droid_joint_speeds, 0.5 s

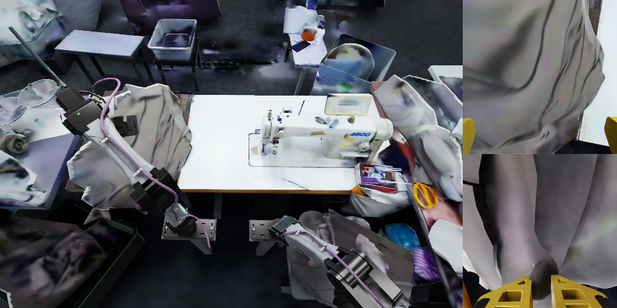R joints -143 130 71 -57 -38 -45, -156 -414 -43, 66 -27 -70, -68 19 -71, 9. L joints 48 88 106 -81 19 31, 259 379 312, 53 10 -84, 21 -98 1, 93. Camera -181 -15 934, 49 3 -87, 2 -100 -2

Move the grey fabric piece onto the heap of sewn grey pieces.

[0.00, -0.01, -0.01, 0.01, 0.00, 0.01, 0.65, 0.00, 0.00, 0.00, 0.00, 0.00, 0.00, 0.00]
